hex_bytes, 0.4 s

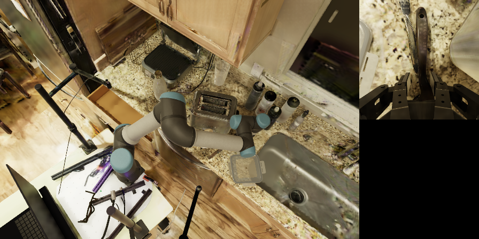R 360 1400 601, -23 97 7, -37 -16 92, 34. Camera 1435, 0 89 46, 100 0 0

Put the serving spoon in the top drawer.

8058037FE8017EB814FFB
